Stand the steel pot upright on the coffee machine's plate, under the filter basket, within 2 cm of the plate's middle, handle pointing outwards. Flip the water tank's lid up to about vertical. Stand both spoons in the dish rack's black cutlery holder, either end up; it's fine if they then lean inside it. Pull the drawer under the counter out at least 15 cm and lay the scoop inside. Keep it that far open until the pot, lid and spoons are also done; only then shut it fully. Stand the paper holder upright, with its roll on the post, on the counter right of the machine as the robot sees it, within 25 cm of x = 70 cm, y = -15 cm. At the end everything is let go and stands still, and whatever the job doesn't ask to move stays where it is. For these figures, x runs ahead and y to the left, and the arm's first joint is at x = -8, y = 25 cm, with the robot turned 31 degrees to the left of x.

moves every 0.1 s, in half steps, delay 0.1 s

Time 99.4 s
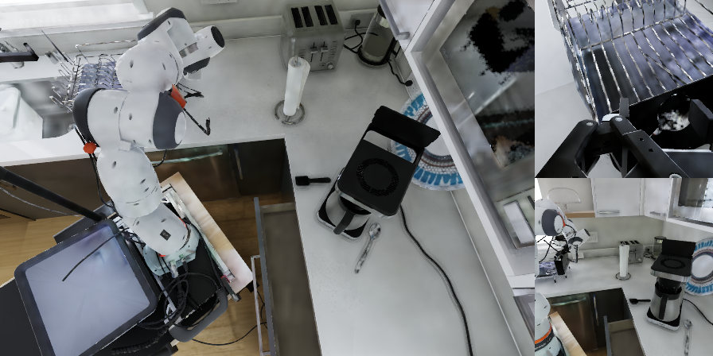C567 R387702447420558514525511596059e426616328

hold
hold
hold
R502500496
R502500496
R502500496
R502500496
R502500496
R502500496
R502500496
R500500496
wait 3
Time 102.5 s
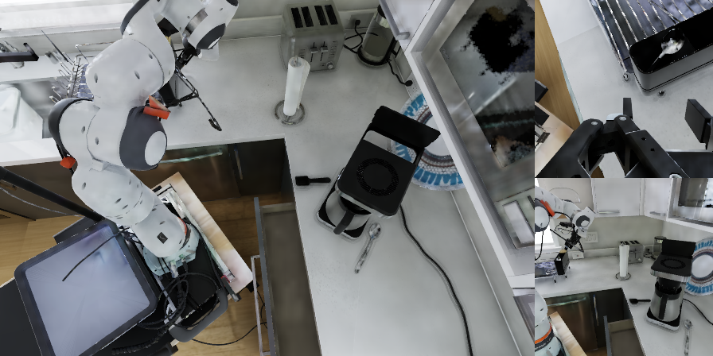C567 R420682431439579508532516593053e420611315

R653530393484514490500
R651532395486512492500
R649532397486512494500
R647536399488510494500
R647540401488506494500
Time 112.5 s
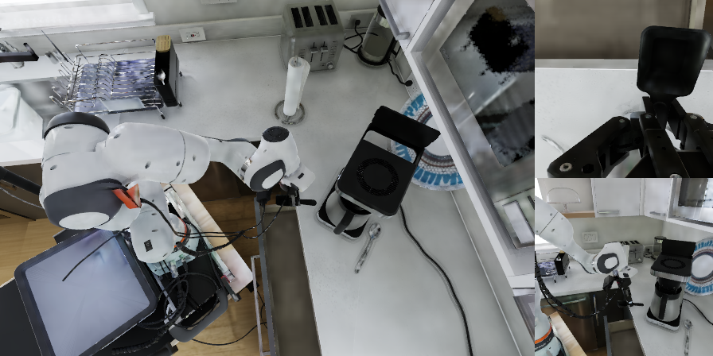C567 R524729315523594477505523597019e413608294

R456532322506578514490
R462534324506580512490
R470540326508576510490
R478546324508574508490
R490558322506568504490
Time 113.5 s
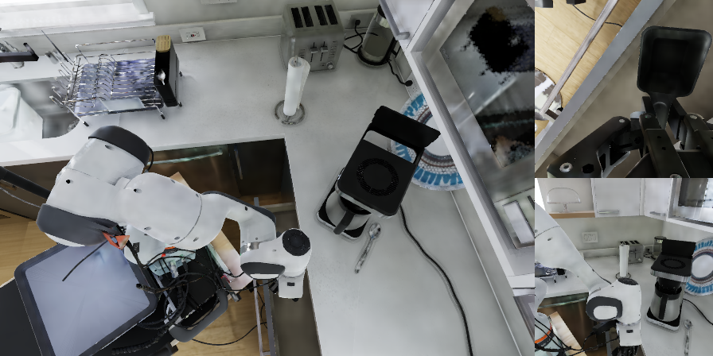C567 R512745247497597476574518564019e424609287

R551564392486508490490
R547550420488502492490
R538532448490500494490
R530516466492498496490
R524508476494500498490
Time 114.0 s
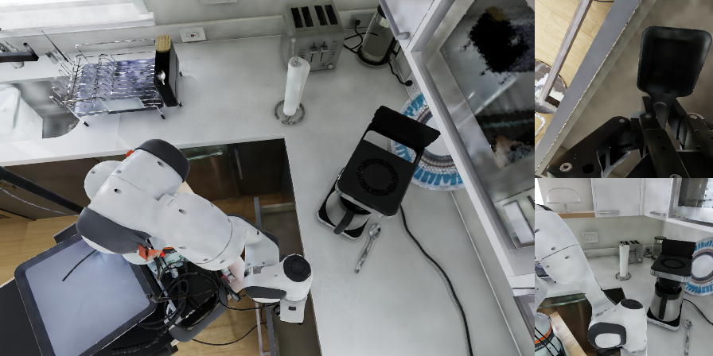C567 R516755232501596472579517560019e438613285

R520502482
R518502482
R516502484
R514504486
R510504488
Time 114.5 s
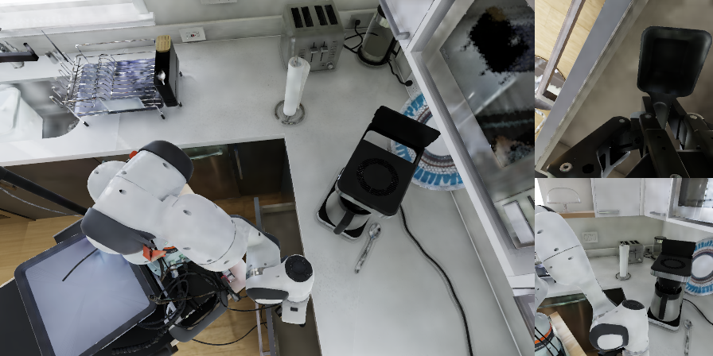C567 R518755231502595470579517559019e440613284

R506504494
R504502498
hold
hold
R498498504
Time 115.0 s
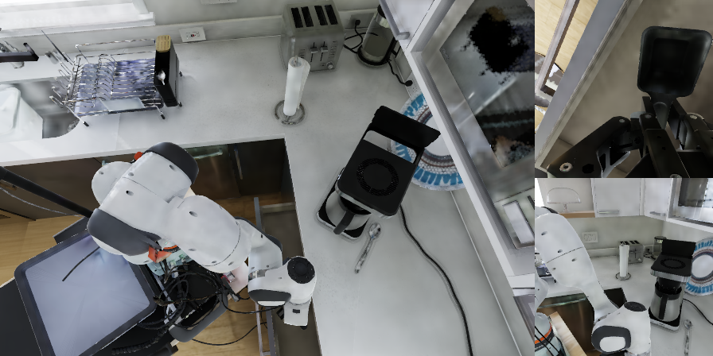C567 R519756229502595469579518559019e442614284

R498498504
R498498502
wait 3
R498498502
R498498502
R498498502
R498498502
R498498502
R498498502
R498498502
R498514502
R496530502
R496556502
R498580500
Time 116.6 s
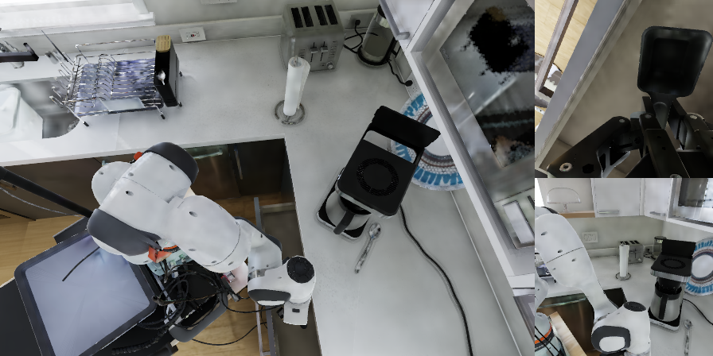C567 R519757230502595470579517559019e443615284

R500594496
R502598494
R504592490
R508584486
R510572482
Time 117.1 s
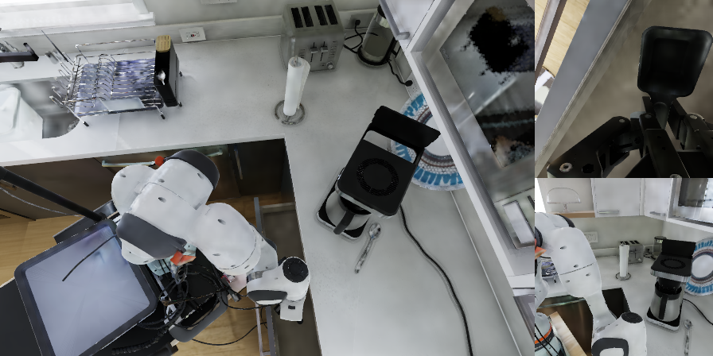C567 R518770232502596471579516559019e453620283

R512564480
R512558480
R512554482
R510550482
R510546484
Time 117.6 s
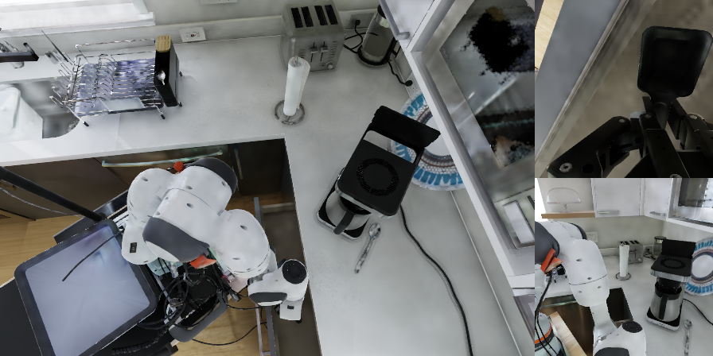C567 R518780232502596471579516559019e461626282

R510544484
R510540484
R510538486
R510534486
R508526486
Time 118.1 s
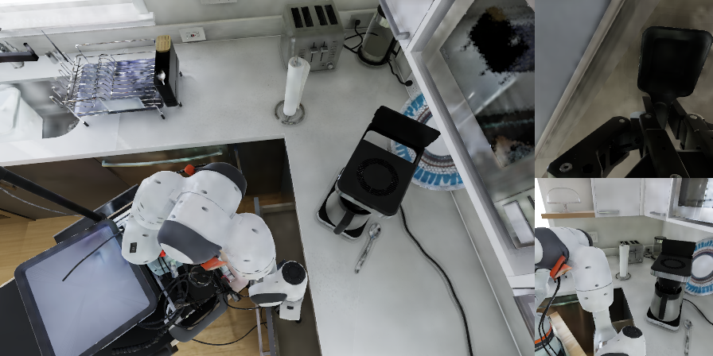C567 R518785231502596472579516559019e466630282

R508520486
R508514486
R508512486
R508510486496498502514
R506510488496498502513
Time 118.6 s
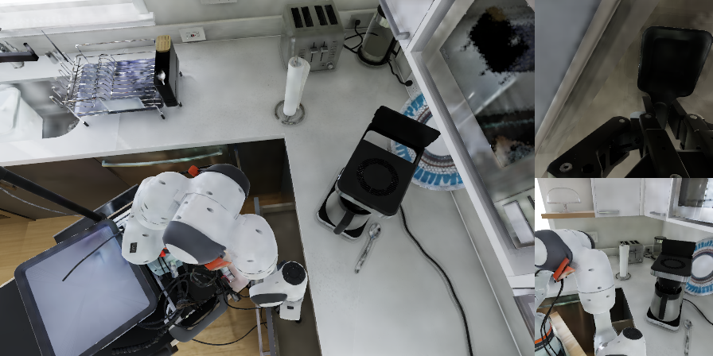C567 R518787231502596471579516559019e468631282

R506510490496498502513
R504508492496498500506
R502506496
hold
hold
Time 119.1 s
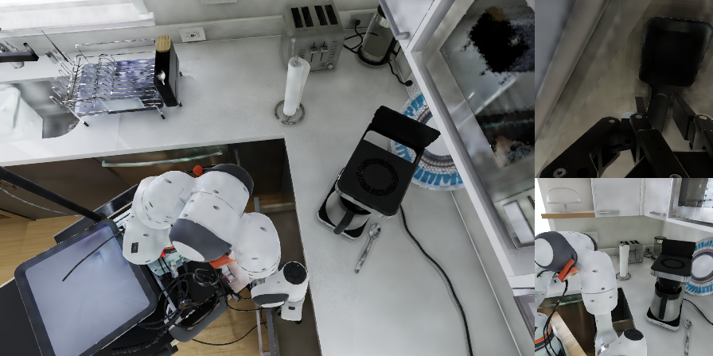C567 R519788229502595469578518560032e470633283

hold
R500496500
hold
R500496502
R498496502
R498496502
R498496502
hold
R498498502
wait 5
R496498502
R496500502
hold
hold
hold
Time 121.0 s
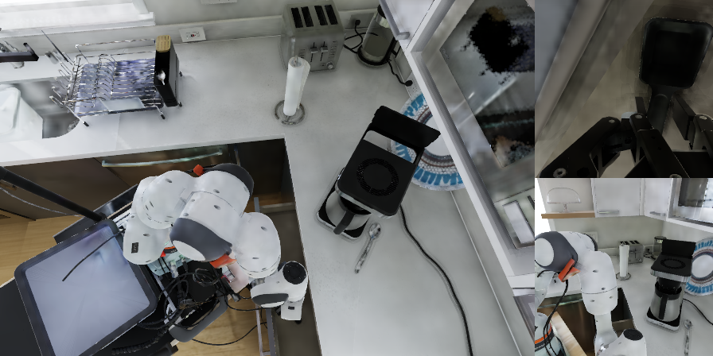C567 R519788230502595469578517560032e469633284

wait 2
R500486500
R500470500
R500452500
R498438500
R494426498
R490422500
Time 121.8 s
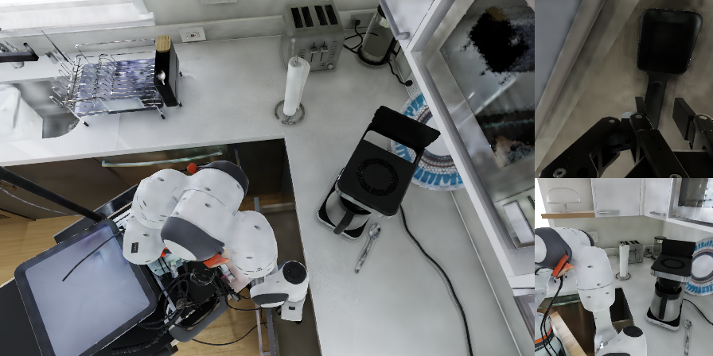C567 R520784230504595469579516559032e467630283

R490416502502498506500
R488412504502498506500
R488402504502498506500
R490396506
R494396512506506500500
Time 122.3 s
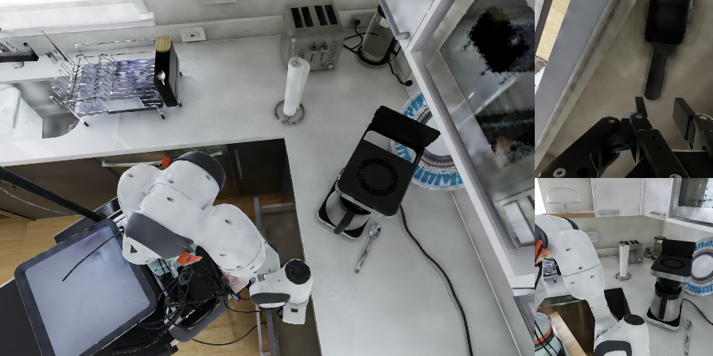C567 R520768228503595468579517559032e453620283

R498400518512514494500
R506402526520530484500
R516404532528544476500
R538410544536558478500
R558414554542568484500
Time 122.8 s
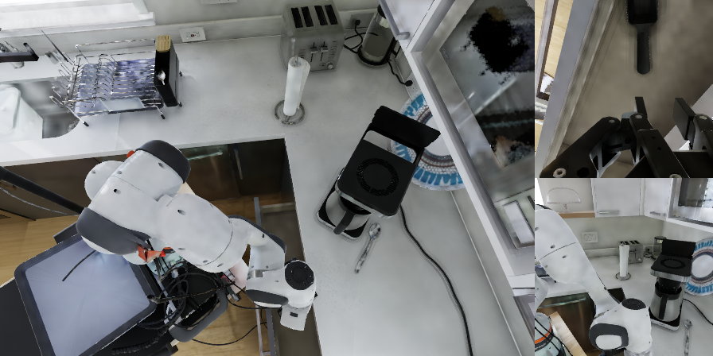C567 R522751229507596473587507548032e439613284

R583424567548572494500
R607432571552574500500
R627450573560572505500
R639468573564570505500
R649488569568566503500
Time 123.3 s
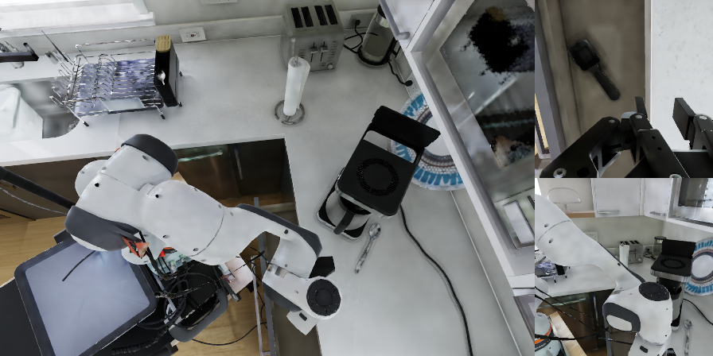C567 R533734239509600499600491505032e434611286

R653504565570562499500
R655516563570556495500
R655520561570552489500
R642522557564544487500
R630520553558536485500
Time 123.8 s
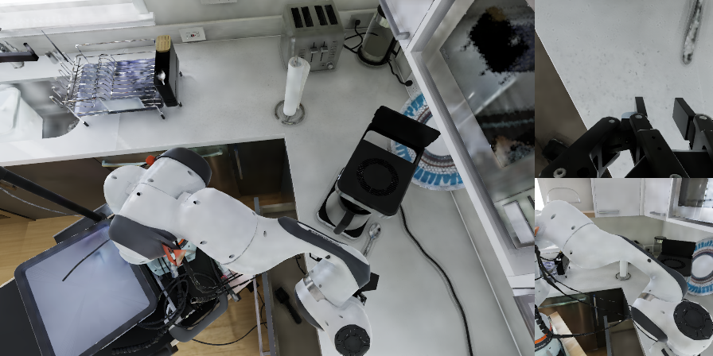C567 R558731252522590537591495460032e450618283

R602518541544526486500
R582514535534518488500
R558510524522508492500
R542508520514504494500
R532506516510500494500
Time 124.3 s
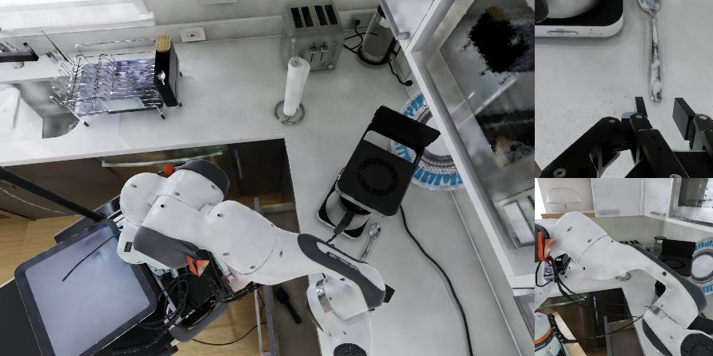C567 R570732257534579550583499445032e457623279

R528508516510500496500
R526508516508498496500
R524510516508498496500
R522510512506498498500
R516510506
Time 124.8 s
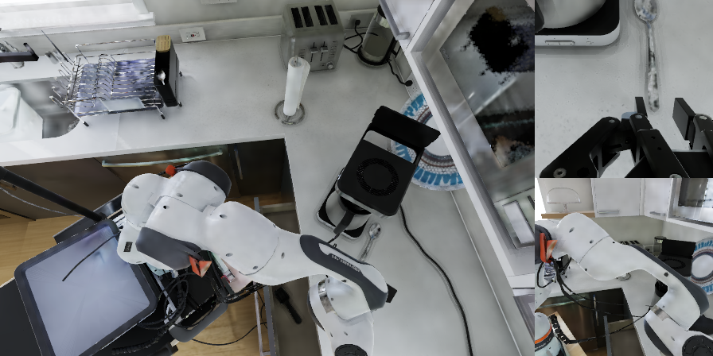C567 R572732258535577552583499445032e458624279

R510506502
R504502500
hold
R498496500
R496496500
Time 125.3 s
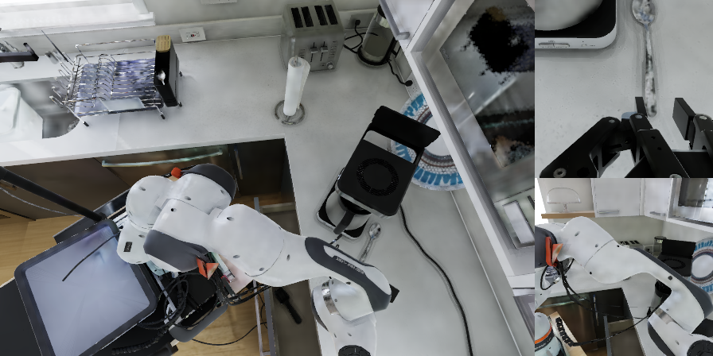C567 R574734259535577554584500445032e461626278

R496496500
R496498502
R496498502
R496498502
R496498502
R496498502
R496498502
R496498502
R496498502
R496498502
R494500502
R494500502
R496502502
hold
